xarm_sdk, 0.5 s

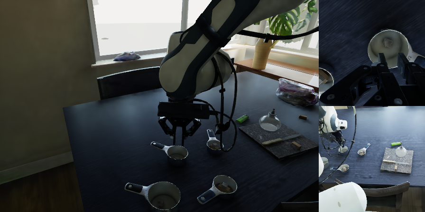R 629 204 81, 0 0 -100, 57 82 0, 23. Camera 186 513 483, 79 -42 -45, -47 -88 0
arm.set_servo_cartesian([629.4, 204.5, 81.1, 179.9, 0.1, 145.0])
arm.set_gripper_position(222)

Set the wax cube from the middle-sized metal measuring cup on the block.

arm.set_servo_cartesian([631.4, 209.2, 51.3, 180.0, 0.1, 133.5])
arm.set_gripper_position(221)
